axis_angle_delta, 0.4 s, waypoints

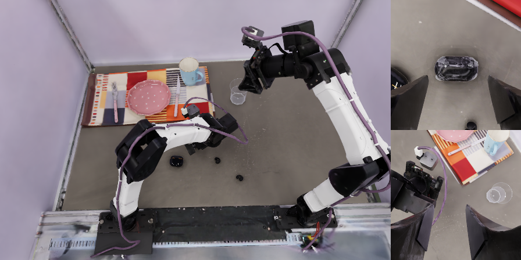R 326 -97 356, 41 73 -54, 87 -50 -2, 47. L 295 53 47, 55 36 -75, 55 -84 0, 87. Camera -179 29 951, 50 3 -87, -1 -100 -5

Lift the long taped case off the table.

right position: 0.0 0.0 0.0; rotation: -0.52 0.81 -0.26 0.1; gripper: 4.8
left position: 0.3 0.5 -2.1; rotation: 0.39 0.84 -0.37 0.9; gripper: 8.8
